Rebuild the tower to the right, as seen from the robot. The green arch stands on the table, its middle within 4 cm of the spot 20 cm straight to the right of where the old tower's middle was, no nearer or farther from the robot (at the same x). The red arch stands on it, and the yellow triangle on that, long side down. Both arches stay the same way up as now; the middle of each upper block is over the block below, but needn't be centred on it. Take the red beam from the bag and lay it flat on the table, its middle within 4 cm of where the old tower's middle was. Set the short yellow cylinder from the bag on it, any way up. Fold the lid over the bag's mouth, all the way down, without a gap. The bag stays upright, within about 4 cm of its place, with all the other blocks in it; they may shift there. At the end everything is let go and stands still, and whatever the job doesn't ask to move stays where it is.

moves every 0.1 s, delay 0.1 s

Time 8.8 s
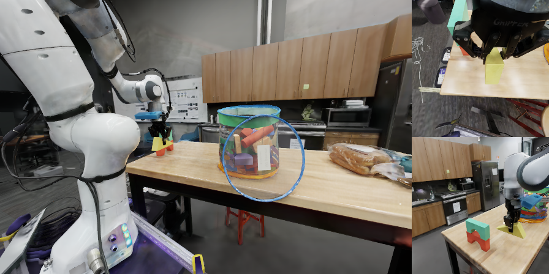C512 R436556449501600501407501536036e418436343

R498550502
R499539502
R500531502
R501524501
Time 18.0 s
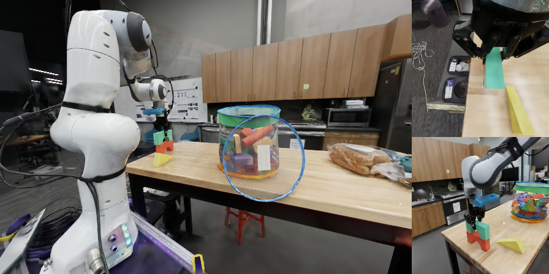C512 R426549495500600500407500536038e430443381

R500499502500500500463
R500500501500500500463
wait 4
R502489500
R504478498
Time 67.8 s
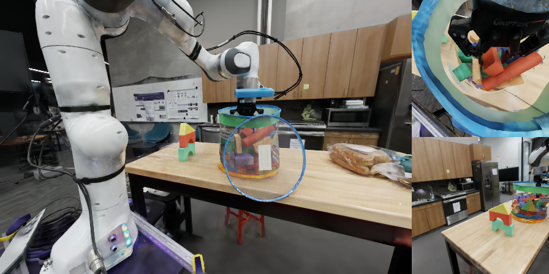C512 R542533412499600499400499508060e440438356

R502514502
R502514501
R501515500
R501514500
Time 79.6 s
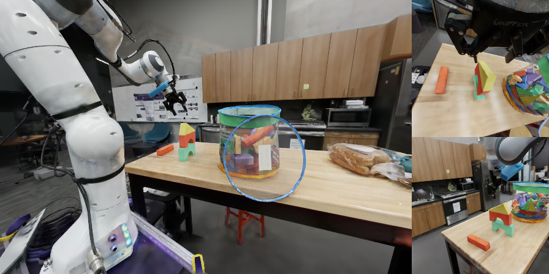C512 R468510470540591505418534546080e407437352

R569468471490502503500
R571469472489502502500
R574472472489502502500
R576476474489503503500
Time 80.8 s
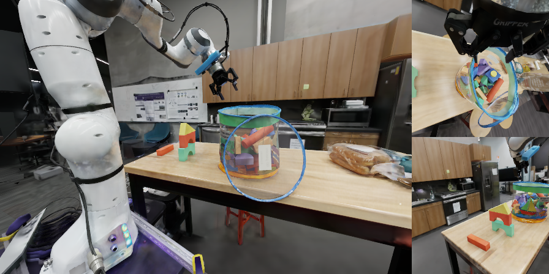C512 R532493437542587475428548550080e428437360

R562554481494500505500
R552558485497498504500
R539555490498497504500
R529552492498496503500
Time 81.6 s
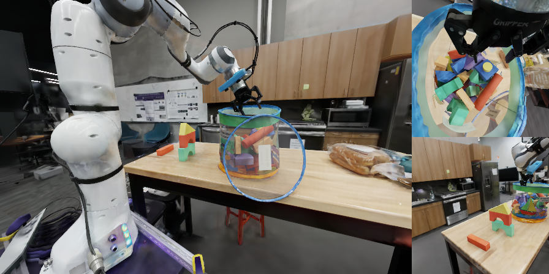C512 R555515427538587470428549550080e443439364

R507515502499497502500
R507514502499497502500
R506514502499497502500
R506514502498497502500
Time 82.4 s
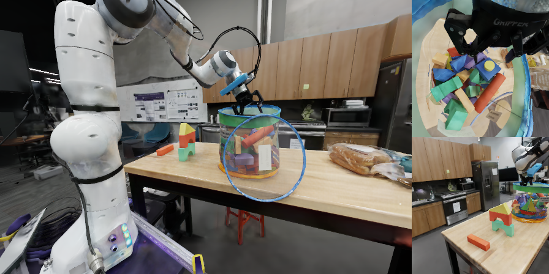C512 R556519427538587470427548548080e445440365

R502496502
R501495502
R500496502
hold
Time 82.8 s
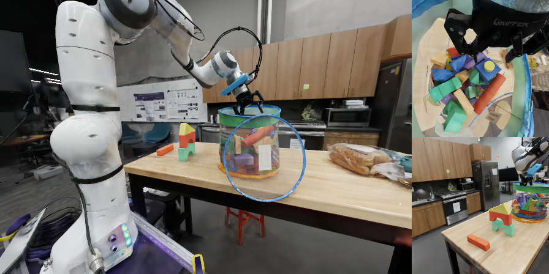C512 R557518427538587470427548548080e445440365

hold
hold
R498501500
hold
hold
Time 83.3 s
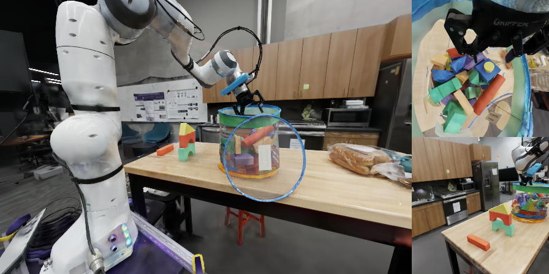C512 R557518427538587470426548547080e445440365

hold
hold
hold
R506511497501500500482
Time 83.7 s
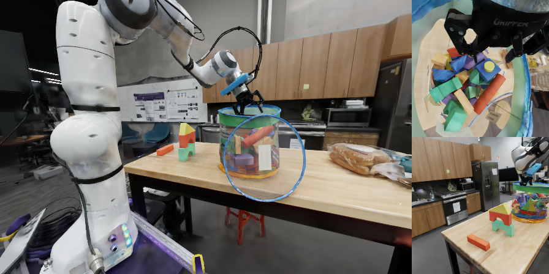C512 R556518427538587469426548547080e446440365

R513523494501500500482
R516531492501500500485
R518535491501499499495
R515530491
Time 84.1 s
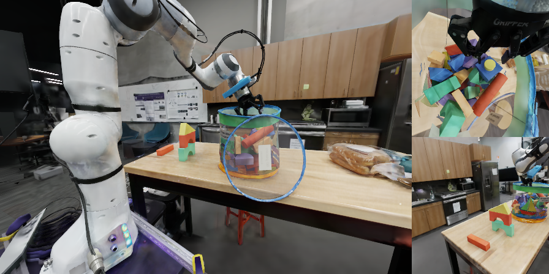C512 R559524425536588469426547547062e448441366

R511524492
R506514495
R502507497502500497500
R500503498502500497500
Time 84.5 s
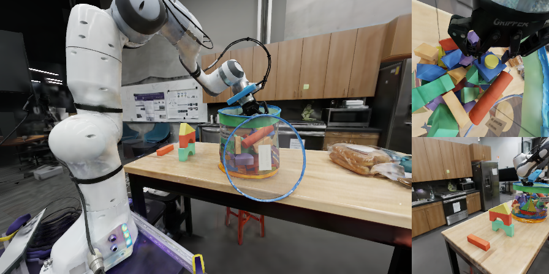C512 R562530424536588469425547546062e452442367

R499502497502501497500
R499502497502501497500
R499502497502501497500
R498502497
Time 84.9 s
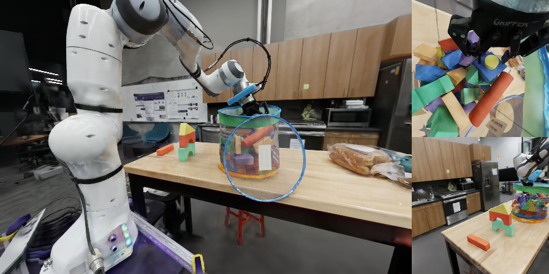C512 R563530424537588470426547547062e452442367

R497500496
R496498497
R496497498
R497497500
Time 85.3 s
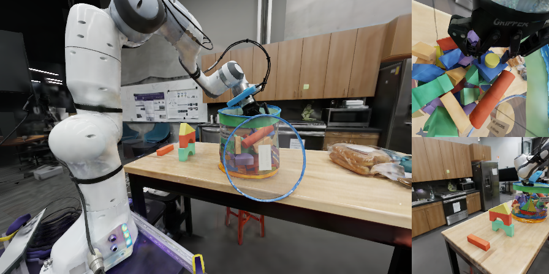C512 R563531423538588470427548548062e451442366

R499498501
R500500501
hold
R501502500
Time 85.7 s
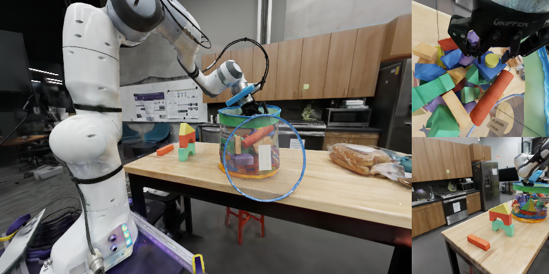C512 R562530423538587470427548548062e450442366

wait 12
R501499501
R501499501
R501499501
R501499501500499500460
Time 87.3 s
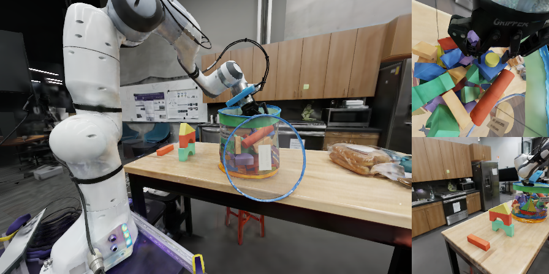C512 R562531423538587470427548548062e450442366

R501499501500499500460
R501499501500499500460
R501499501500500501460
R501499501500500501461
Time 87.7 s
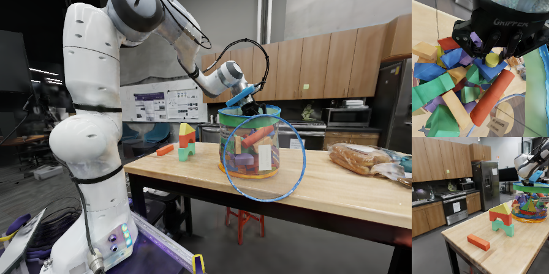C512 R562530423538587470427548548038e450442366

R501500501500500501463
R500500500500500501463
R500500500500500501463
hold
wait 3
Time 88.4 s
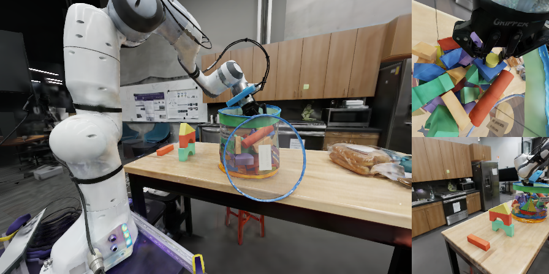C512 R562530423538588470427548548038e450442366

R497494502
R494488504
R490480507
R487473509
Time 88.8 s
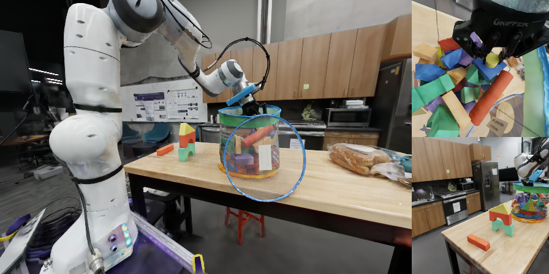C512 R562529424537588470426547548038e450442366

R484468510
R482466509
R483471505
R485478501
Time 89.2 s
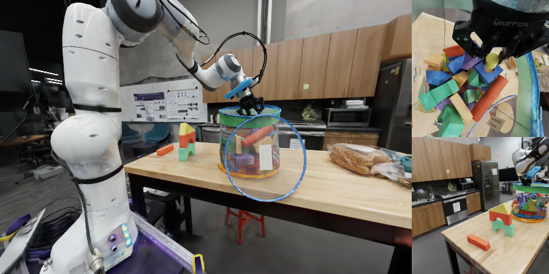C512 R559521429537588471426547548038e449441366

R488487498
R491493495
R492496495
R492497495
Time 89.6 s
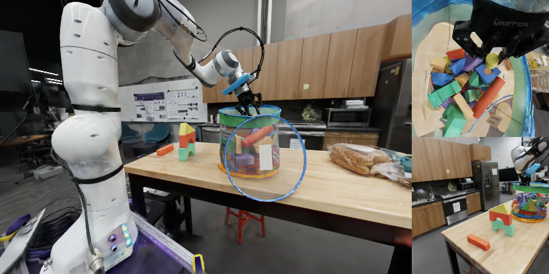C512 R558518429537588471426547548038e447441366

R493497495
R493497495
R493497495
R494498496
R495499496
R496501497
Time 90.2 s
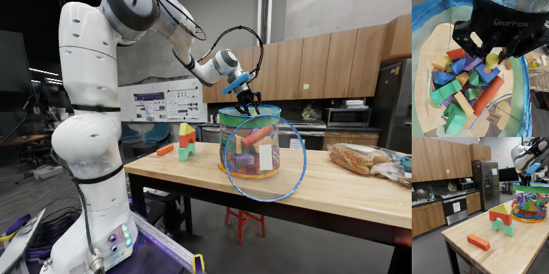C512 R557517429537588470426548548038e446441366

R498502497
R499502498
hold
hold
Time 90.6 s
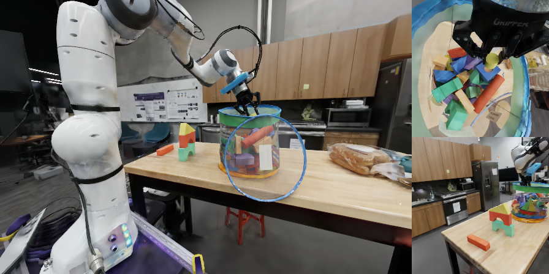C512 R556517428537588470426548548038e445440366

R502500501
R502500501
R502500501
R502500501
R502500501
R502500501
hold
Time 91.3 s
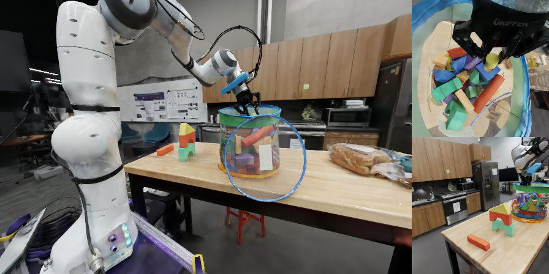C512 R556517428537588470426548548038e445440365

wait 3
R495488505
R489476509
R478455517
R469438522
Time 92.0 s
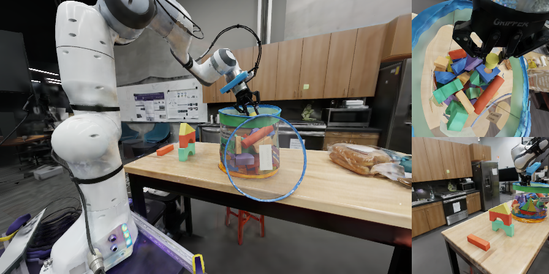C512 R555515429538588471426548548038e444440365

R456433529499500502490
R447435533499499503490
R437450536501497506490
R432464538503495509490
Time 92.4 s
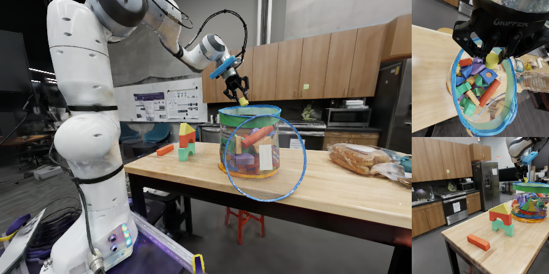C512 R540495439538588473426547548038e438438365

R429481537504495511490
R427492536504495512490
R426501535504495512490
R426507535503495511490
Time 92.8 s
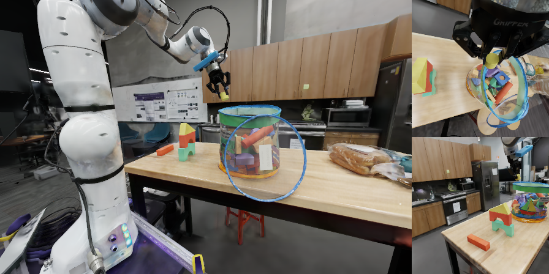C512 R517491452530594481418535545038e432438364

R425513533503496510490
R425518531503497509490
R425524529502498508490
R426526529502498507490
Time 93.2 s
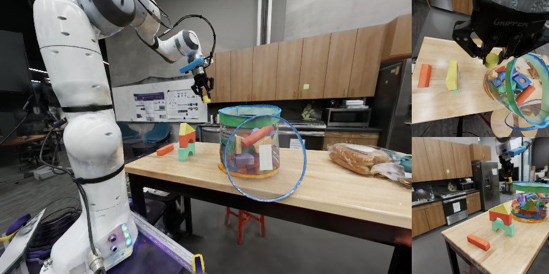C512 R494495464521597487412524542038e429437364

R428529530503498506490
R429530532504498506490
R430531532504498506490
R431531533504498506490
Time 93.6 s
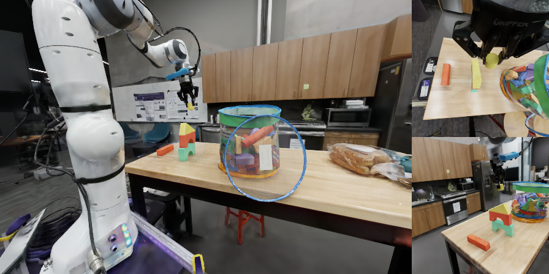C512 R471504474514599491409517539038e427437365

R431532534504498506490
R430533536504498507490
R431537537504497508490
R433541537503497508490
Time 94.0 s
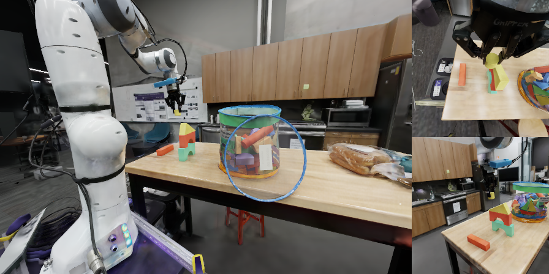C512 R450513483509600496407509536038e426438367

R439551535503497508490
R443559533503498508490
R455569527502499506490
R465575521500500504490
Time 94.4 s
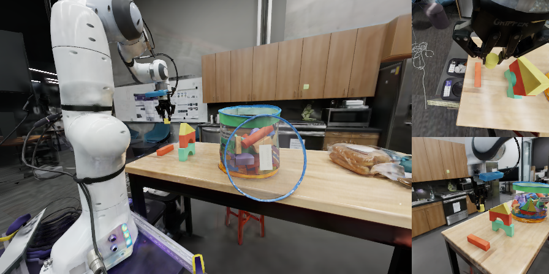C512 R434526491503600500406502533038e428439372

R479574515
R488570511
R494560508
R498551506
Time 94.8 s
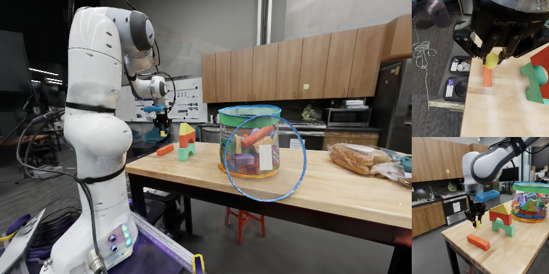C512 R427547494499600500405499533038e433443380

R500537505
R500527505
R500516505
R500509504
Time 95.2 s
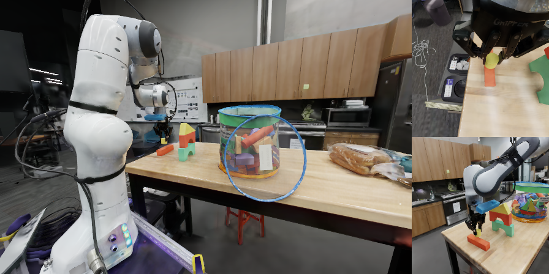C512 R426558495498600500406498533038e437445385

R500506504
R501504504
R501505503
R501505503
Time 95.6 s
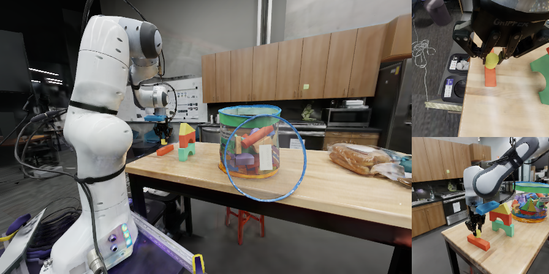C512 R426559495499600500406499533038e437445385

R500504503
R500503503
R500501503
R501500503
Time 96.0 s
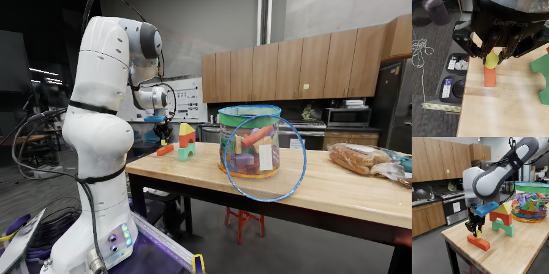C512 R426560495500600500406501533038e437446386

R501499503
R500498503
R500499502
hold
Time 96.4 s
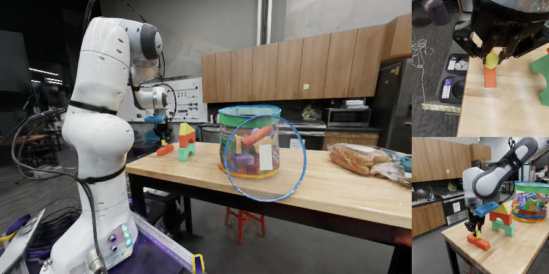C512 R427560496500600500406500533038e437446387

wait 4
R500502498
R501505498
R501507498
R501509498
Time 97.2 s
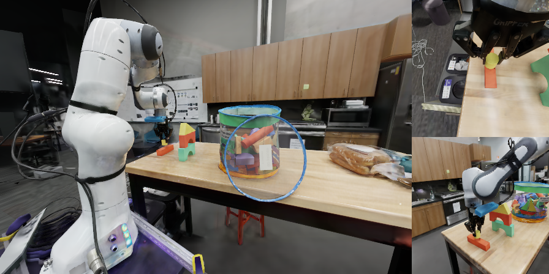C512 R427561496500600500406500533038e437446387

R501510499
R501510499
R501510500
R500510501
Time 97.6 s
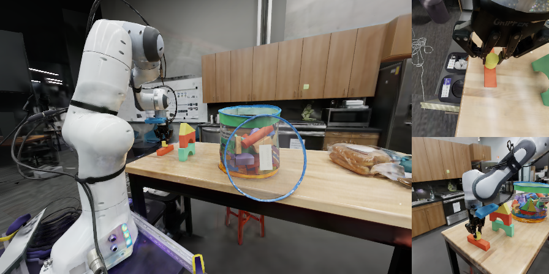C512 R427563495500600498405501532038e438447388

R500509501
R500507501
R500506501
R500506501
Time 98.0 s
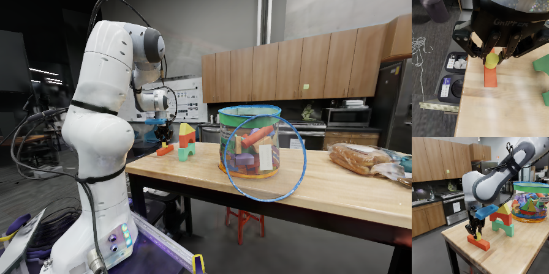C512 R427564496500600498405501533038e438448389

R500506501
R500500500500500500490
hold
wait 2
R500500500500500500540
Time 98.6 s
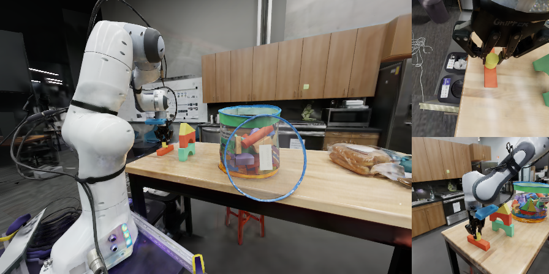C512 R427564496501600499406501533038e438448389

R500500500500500500540
R500500500500500500540
R500499500500500500540
R500482500500500500534
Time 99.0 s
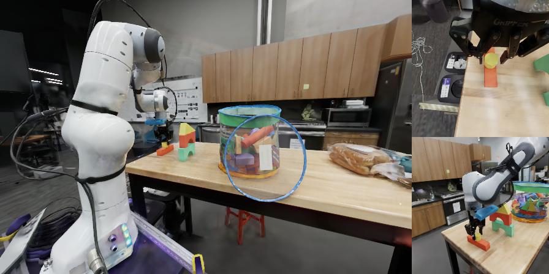C512 R427565496500600498406501533063e438448389

R500467501500500500525
R499444495500500500517
R497426487499500500508
R491426466500506496500
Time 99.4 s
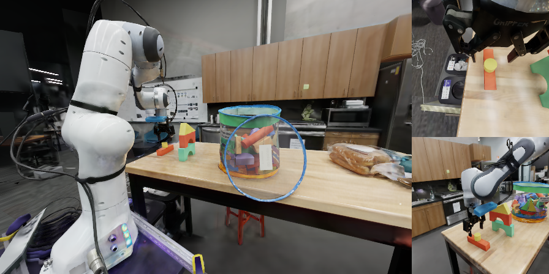C512 R427556498500600499406501534089e435445385

R487434448501512491500
R486454424501519487500
R487471405501524484500
R502482395501526483500
